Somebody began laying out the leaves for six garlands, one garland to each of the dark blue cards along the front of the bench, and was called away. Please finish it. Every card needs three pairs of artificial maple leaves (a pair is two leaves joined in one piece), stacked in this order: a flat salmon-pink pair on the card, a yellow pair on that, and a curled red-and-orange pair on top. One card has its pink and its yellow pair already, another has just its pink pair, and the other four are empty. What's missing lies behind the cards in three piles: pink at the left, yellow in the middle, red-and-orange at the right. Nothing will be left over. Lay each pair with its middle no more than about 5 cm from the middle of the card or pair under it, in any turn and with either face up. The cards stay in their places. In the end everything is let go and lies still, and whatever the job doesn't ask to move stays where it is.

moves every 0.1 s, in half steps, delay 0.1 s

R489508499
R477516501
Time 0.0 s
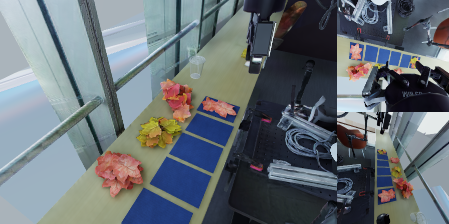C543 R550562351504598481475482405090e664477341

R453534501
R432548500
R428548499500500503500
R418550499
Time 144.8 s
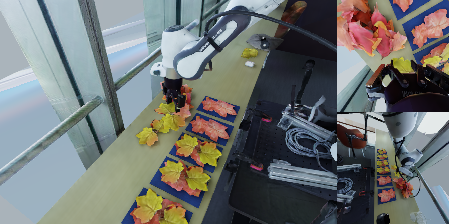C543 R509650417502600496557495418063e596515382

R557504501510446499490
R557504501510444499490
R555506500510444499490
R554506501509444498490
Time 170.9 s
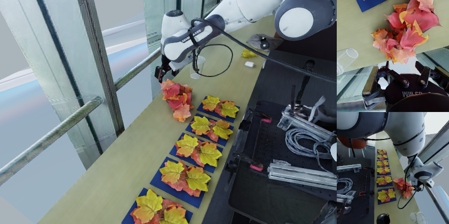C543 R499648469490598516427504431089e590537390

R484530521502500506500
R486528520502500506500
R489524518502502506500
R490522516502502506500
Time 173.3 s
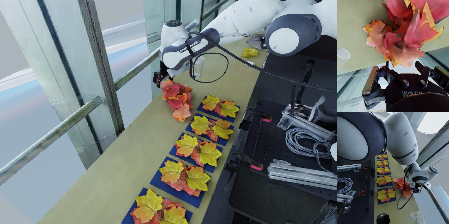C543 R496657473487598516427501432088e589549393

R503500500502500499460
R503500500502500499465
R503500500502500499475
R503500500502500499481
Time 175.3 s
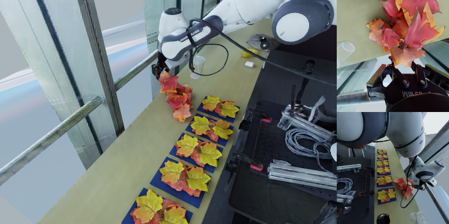C543 R492643471485597519428502431059e590539390

R522472449496502495490
R525482468
R523486478
R517484483
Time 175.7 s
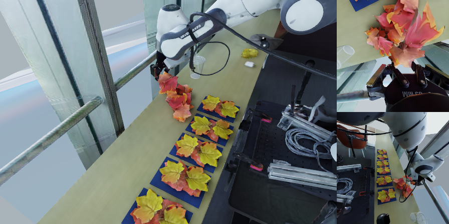C543 R492639463486598517428502431059e590532386

R514484485
R511482488
R509482492
R508482493
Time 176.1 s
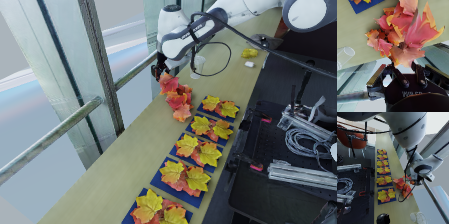C543 R493639462486598517428502431059e590530385

R508484493
R508486493
R506490495
R505494496
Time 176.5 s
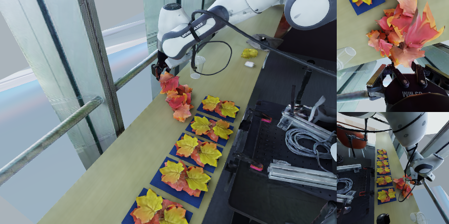C543 R494638461486598517427502431059e590529385

hold
hold
hold
hold
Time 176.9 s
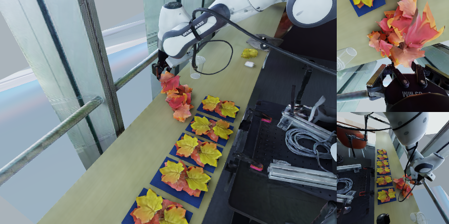C543 R495637461487598517427502432059e591527384

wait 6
R494502487
R491504474
R487506445499498498490
R485510424
R489508425499496498490
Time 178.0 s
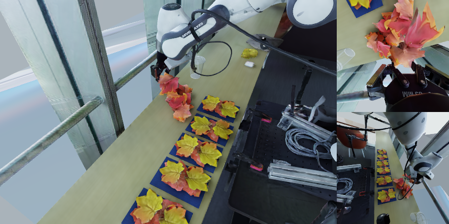C543 R493638457487598516427502431059e590527383

R491504418500494500490
R493500419498492501490
R494500413498490501490
R498496433498492501490
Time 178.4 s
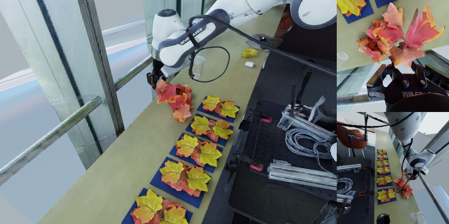C543 R490640444488598514430502429059e588525378

R496498427497490503490
R493498421495488504490
R491500410495486504490
R493500427495488504490
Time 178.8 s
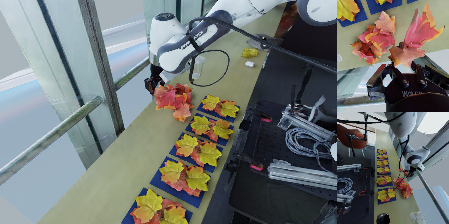C543 R488641434487598512433501426059e588523374

R492500423495486504490
R491500418495486504490
R488500410495484504490
R491498428495486504490
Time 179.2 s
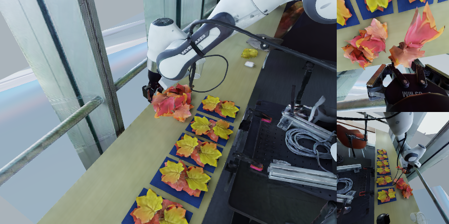C543 R486642422486599509437499423059e588521371

R490498424495484504490
R489498423495484504490
R487498411494482505490
R490498430495486504490
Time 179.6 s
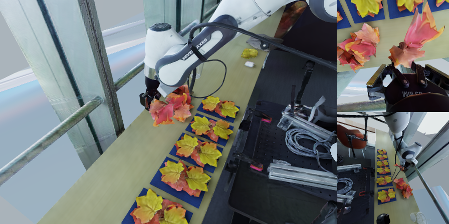C543 R484643411486599506441496419059e587520368

R489498425495484504490
R489498423497484505490
R485500412495482507490
R490498430497484505490
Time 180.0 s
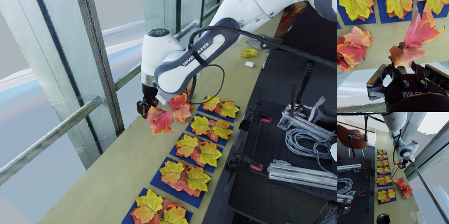C543 R481644399485599503446494416059e587519366

R490498427495484504490
R489498425495484504490
R485498415495482507490
R490496433495484507490
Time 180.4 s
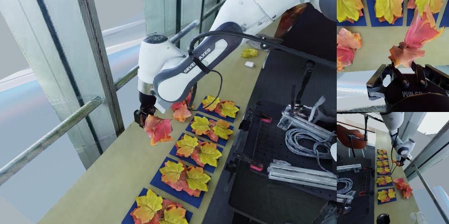C543 R479645388484599500451492413059e586519363

R488498428495484507490
R487500424495484507490
R484500414495482507490
R485500431497486505490
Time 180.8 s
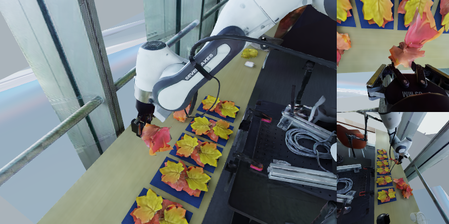C543 R477646376483598496457489410059e586519361

R484500426497486505490
R482504426495484507490
R478506416495484507490
R481506435497486508490
